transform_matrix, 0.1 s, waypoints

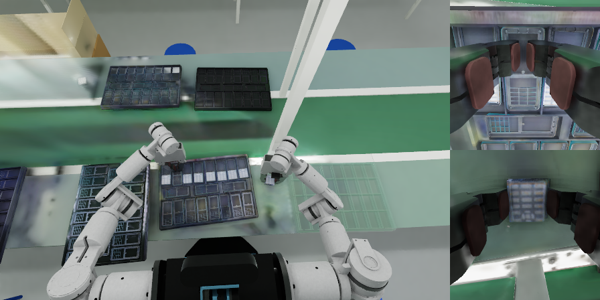R 489 -296 13, 0 0 -100, 21 98 0, 61. L 582 237 7, 1 -1 -100, 5 -100 1, 30. Camera 48 -6 1288, 45 -3 -89, -5 -100 1
right matrix: -0.977 0.213 0.004 0.489 0.213 0.977 0.001 -0.296 -0.004 0.002 -1.000 0.013; gripper: 0.061
left matrix: 0.999 0.049 0.009 0.582 0.049 -0.999 -0.009 0.237 0.008 0.010 -1.000 0.007; gripper: 0.030

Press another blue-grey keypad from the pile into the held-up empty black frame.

right matrix: -0.978 0.206 0.007 0.490 0.206 0.978 0.003 -0.296 -0.006 0.004 -1.000 0.013; gripper: 0.052
left matrix: 0.999 0.039 0.004 0.582 0.039 -0.999 -0.005 0.238 0.004 0.005 -1.000 0.008; gripper: 0.062
